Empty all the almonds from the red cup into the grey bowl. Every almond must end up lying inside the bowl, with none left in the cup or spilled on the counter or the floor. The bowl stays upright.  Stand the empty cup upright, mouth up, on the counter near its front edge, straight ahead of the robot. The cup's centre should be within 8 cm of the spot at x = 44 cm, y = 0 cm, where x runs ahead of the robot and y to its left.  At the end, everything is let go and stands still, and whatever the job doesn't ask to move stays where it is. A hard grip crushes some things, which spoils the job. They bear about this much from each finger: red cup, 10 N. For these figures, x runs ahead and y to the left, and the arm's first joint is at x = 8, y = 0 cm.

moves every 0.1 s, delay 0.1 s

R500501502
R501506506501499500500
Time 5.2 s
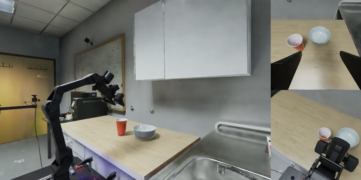C501 R475527473552567553572499430087

R502510512502498499500
R503516518502497498500
R502520522503496497500
R502525525503495497500
R500530527504494497500
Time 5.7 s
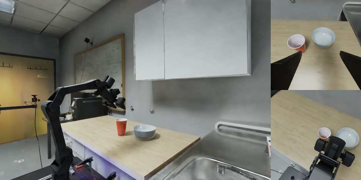C501 R476535480551564558575500434087

R496533527504494497500
R493536526504494497500
R490536524505494497500
R487537522505493497500
R485537518505493497500
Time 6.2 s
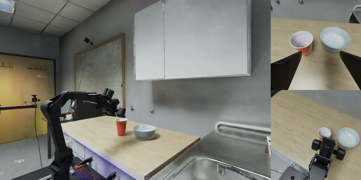C501 R473552493548557567581500442087

R483535514505494497500
R482533509504495497500
R482528506504495498500
R483525504503495498500
R485520502503496499500
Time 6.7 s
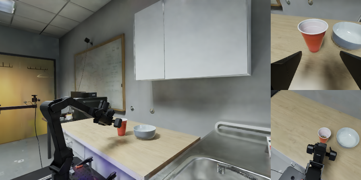C501 R464569499543549576587500451087

R489514501502497499500
R494508500
R497503499
hold
hold
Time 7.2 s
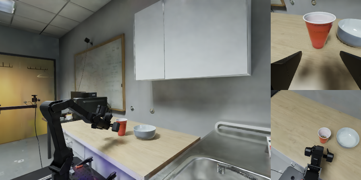C501 R461573499541547578588500453087

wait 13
R503502505502500499500
R504504509504500498500
R504506510505500497500
R505508510504500497500
R505509510504500498500
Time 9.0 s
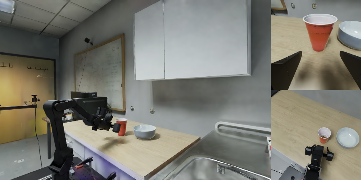C501 R463575502543541581588500453087

R505508510505500498500
R506507510505500497500
R506506511505500497500
R506505512504500498500
R506505512504500498500
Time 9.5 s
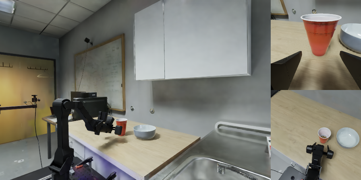C501 R465578507544533584588500453087

R506503513504500498500
R507502512504500497500
R507501512
R507500512
R506500513
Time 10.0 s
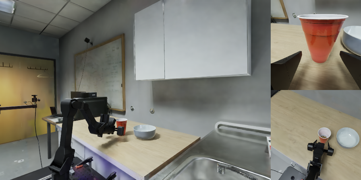C501 R469580513545527585588500453087

R507500513
R506500513
R507500513
R504500508
R504501507
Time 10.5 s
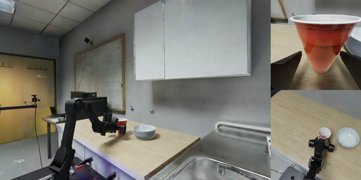C501 R472580520545527585588500453087

R504500508
R504499507
R503500506
R503501506
R502500504500500500485
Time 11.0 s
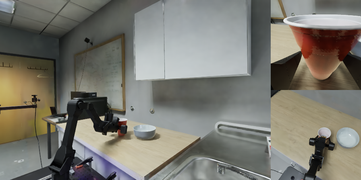C501 R473580523545527585588500453087

R501500501500500500485
hold
hold
hold
hold
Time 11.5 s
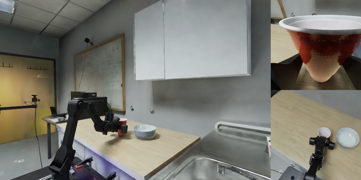C501 R474580523545527585588500453073

R499496500
R500491500
R500487500
R500485500
R500485500
R500484500
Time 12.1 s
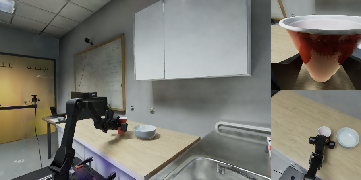C501 R474576523545527585588500453073

R500490500
R500495500
hold
hold
hold
R500498500
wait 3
R501499502501501502500
R507496505503503505500
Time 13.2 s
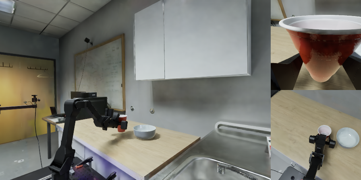C501 R474572523545527585588500453073

R513492509506506510500
R519489511509509515500
R523486513511511519500
R526485515513512521500
R527484515514513522500
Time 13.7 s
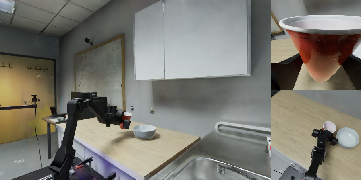C501 R483566530551527582576530443073

R527484514515514522500
R527484512515514521500
R524485509515512519500
R520487507513510516500
R515492506510508512500
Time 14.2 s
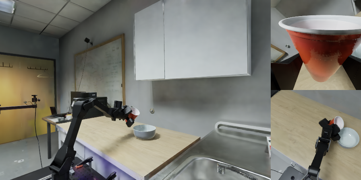C501 R494559535559526576548564440073

R509496503505505507500
R504499501502502503500
hold
hold
hold
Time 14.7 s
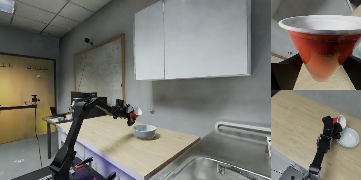C501 R498557536562527574539572442073

R501502500
hold
hold
hold
hold
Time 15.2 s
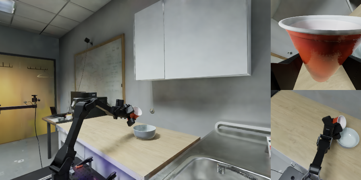C501 R498558536562527574539572442073

hold
R501500501504501505500
R501499502508503510500
R503499502511504513500
R504500501512505515500
R505499500513505515500
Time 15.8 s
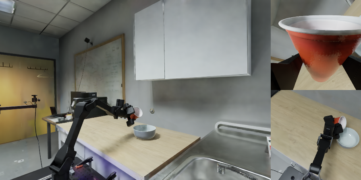C501 R499558537561527574526582449073

R506499499513505515500
R507499499513505515500
R508498498513505515500
R507499497513505515500
R508499496513505515500
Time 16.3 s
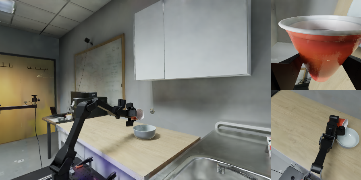C501 R502557536562527574498595468073

R509499496512505514500
R508498496512505514500
R509500495511504513500
R507500496510504512500
R507499496509503511500
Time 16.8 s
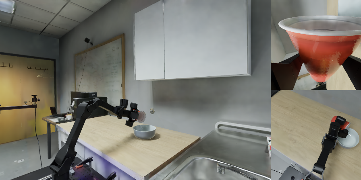C501 R506557534562527574473596489073

R507500496509504511500
R508501495509504511500
R507501495509504510500
R508498495509504510500
R507499495509503510500
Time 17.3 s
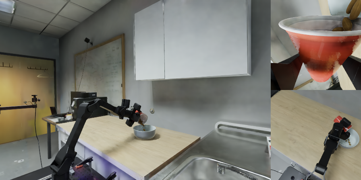C501 R510557532562527574455589505073

R504499498505501507500
R504499497505502506500
R504497497505502506500
R504497497506502506500
R504498497505502506500
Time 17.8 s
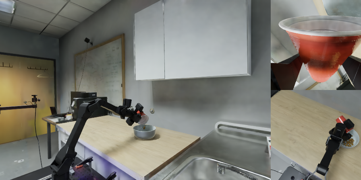C501 R513556530562527574444581518073

R503498498505502506500
R503497498504501505500
R503499497504501505500
R503499497503501504500
R502499498503501504500
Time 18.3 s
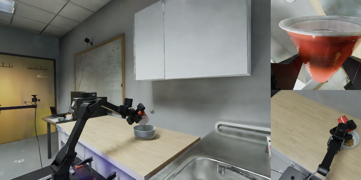C501 R514555529562527574439575524073

R503499497504502504500
R503499497504502505500
R503499497504502505500
R503498497504501504500
R502498498503501503500
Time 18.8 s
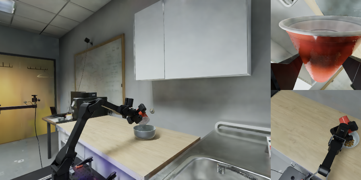C501 R516554528562527574434569530073

R503500497503501504500
R503498497504502504500
R503498497504501504500
R502498498497499496500
R500499500490496489500
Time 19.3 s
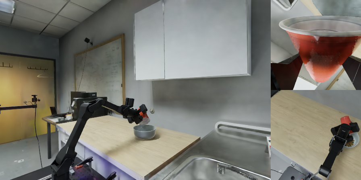C501 R517554527562527574431563535073

R499499500480492476500
R499499500472489467500
R501501499466487461500
R500498500465486458500
R500500500469488463500
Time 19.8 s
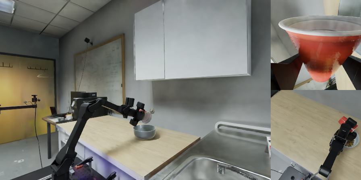C501 R517554527562527574469595491073

R500501500474490470500
R500501499486495485500
R499500500496498495500
hold
hold
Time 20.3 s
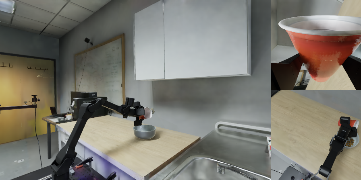C501 R517554527562527574505593463073

hold
hold
R500500498499500499500
R497499494497499496500
R491498488494498493500
R486499483491497490500
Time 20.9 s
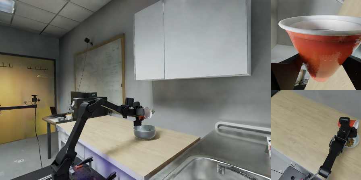C501 R516554525562527574508591460073

R481501478488496487500
R477501473486495484500
R474505468484495482500
R471506464484495481500
R470510461482495480500
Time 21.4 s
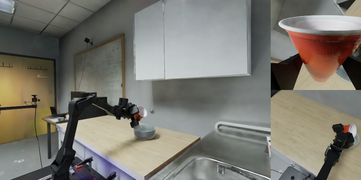C501 R505554512562527574534575444073

R468513461481494479500
R467516460481494479500
R467518460482494480500
R468520462482494481500
R471523464483495482500
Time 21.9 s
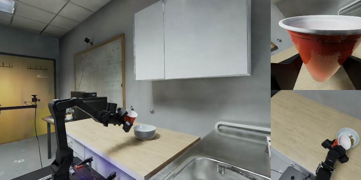C501 R489560492564527572562538431073

R473522468485495483500
R477520472487496485500
R481519478489496489500
R486514484492497492500
R492508490495498495500
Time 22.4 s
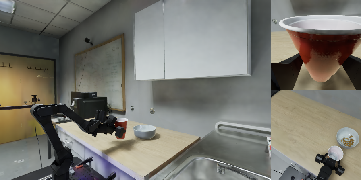C501 R478570478565527571573505432073

R496503496498499498500
hold
hold
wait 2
R501504499
R500507500
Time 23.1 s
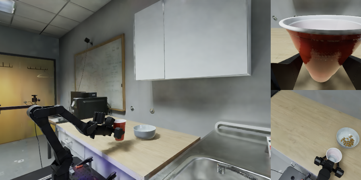C501 R476571476565527571574500433073

R500508501
R500507501
R500507500
R500506500
R500505500
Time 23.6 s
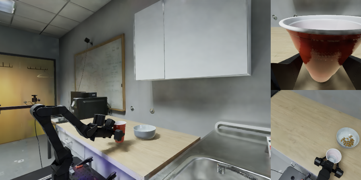C501 R476575476565527571574500433073

R500505500
R500504501
R500505501
R500503500
R500503500
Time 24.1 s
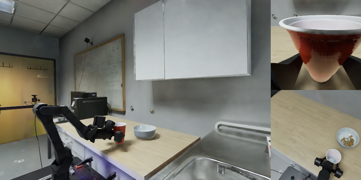C501 R476577476565527571574500433073

R500505500
R499505500
R500504500
R500504500
R500505500
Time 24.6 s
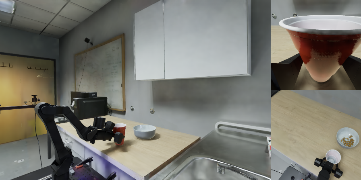C501 R476578476565527571574500433073

R500504500
R500502501
R500502500500500500514
R500501500499501500514
R500500501500500500507
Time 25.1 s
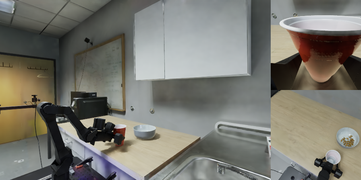C501 R476580476565527571574500433084

hold
hold
hold
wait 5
R499498499
R495494495
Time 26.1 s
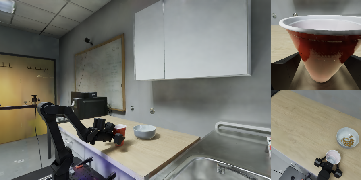C501 R476580476565527571574500433086

R490492489498500501500
R486490485
R483491481498501502500
R481492479
R481494479498500502500
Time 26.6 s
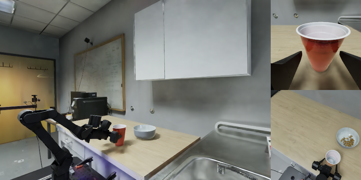C501 R470575469565529571574500433086

R482497481
R486499484498500501500
R491501490
R497500496
R499500499
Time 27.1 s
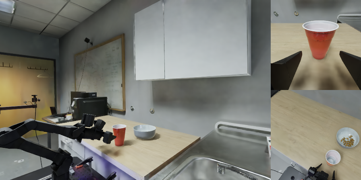C501 R463573462564532570574500432086

hold
hold
hold
hold
hold
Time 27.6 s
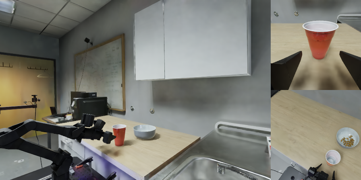C501 R463573462564531570574500432086

hold
hold
hold
hold
hold
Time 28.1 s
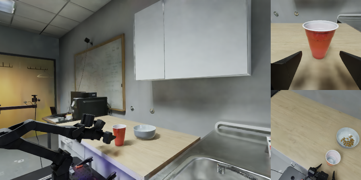C501 R463573462564532570574500432086

hold
hold
hold
hold
hold
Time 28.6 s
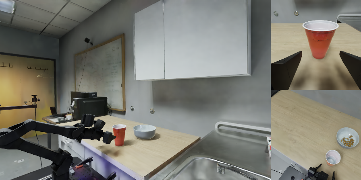C501 R463573462564532570574500432086

done
